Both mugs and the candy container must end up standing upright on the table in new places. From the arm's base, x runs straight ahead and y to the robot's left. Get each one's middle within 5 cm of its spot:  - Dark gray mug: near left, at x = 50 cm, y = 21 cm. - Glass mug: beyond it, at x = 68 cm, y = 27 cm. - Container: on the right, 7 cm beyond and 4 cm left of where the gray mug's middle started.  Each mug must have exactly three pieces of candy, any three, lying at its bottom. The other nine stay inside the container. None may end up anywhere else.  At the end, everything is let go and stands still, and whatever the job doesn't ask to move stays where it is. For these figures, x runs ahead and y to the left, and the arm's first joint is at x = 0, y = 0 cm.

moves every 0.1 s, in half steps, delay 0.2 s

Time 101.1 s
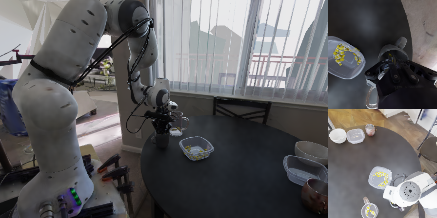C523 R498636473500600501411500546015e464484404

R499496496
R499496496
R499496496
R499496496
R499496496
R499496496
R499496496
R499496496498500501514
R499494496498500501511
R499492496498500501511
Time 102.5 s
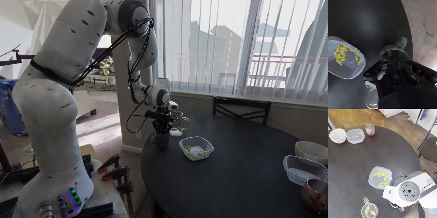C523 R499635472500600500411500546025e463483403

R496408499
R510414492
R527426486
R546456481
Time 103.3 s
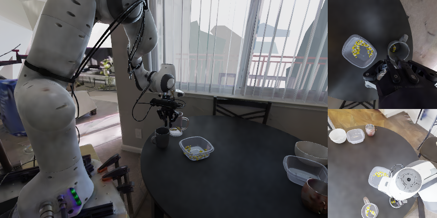C523 R510617469503600498411503546025e461476396

R580532505505496507500
R581546507503496508500
R579554507502496506500
R555546512504496505500
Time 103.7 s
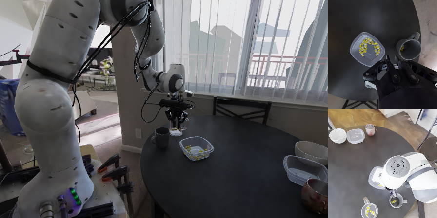C523 R522618466502600499411503545025e466479395

R552548513504496505500
R547544513504496505500
R546542511504496505500
R536536510
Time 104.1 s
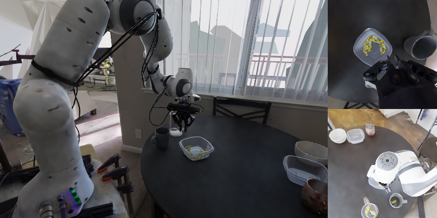C523 R530623466502600499410502544025e471484396

R531534508
R527532509
R526532508
R524530508
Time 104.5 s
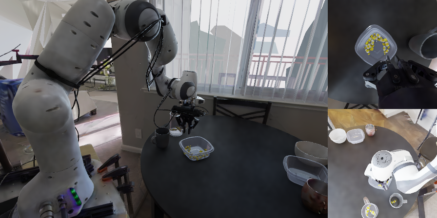C523 R535626465501600499410502544025e474487396

R522530507
R522528507
R522528507
R520526508
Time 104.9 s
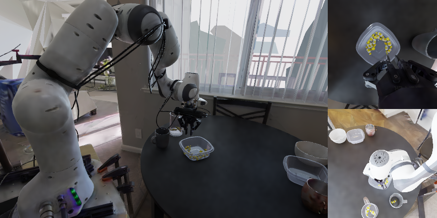C523 R538628465501600499410502544025e476490397

R514524508
R509522507
R505518507
R505516507
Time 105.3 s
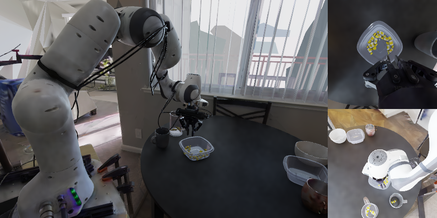C523 R539629465501600499410501544025e477491397

R505516507
R503514508
R502512506
R499506504
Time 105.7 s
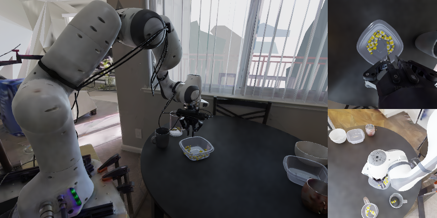C523 R540631465501600499410501543025e478492397

hold
hold
R498496501
hold
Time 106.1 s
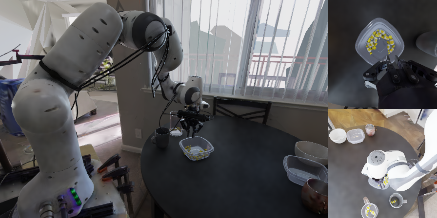C523 R540632466500600500410500543025e479493397

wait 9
R498514484504500511500
R495532470510500522500
R496550459516500532500
R499566458518500538500
R502570470516500532500
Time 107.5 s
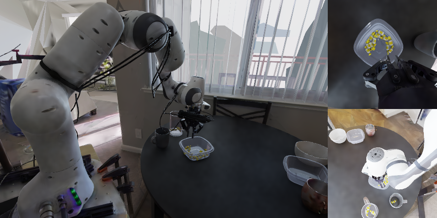C523 R539633463492600504410491543025e482495394

R504568488513500523500
R505552507507498512500
R500544517503498508500
R501538519
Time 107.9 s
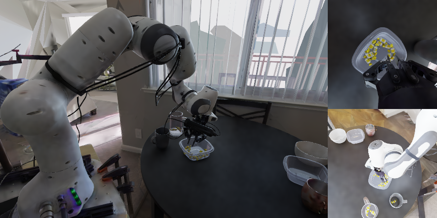C523 R539641457478597511413476542025e489500388

R504530516
R505530509
R506532506
R506532506
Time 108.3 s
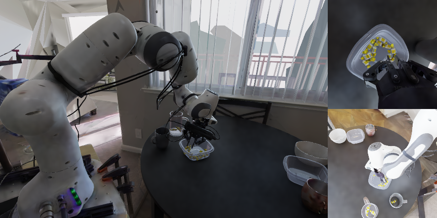C523 R539644458477597512413474541025e490504388

R506534506
R506536506
R506538506
R508532505
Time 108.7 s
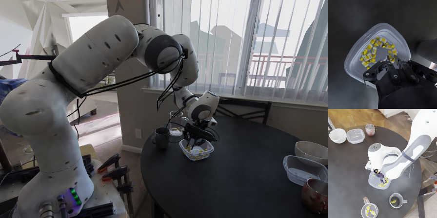C523 R538647458476596512413473541025e491506388

R508526505
R510522505
R510520505
R508518505
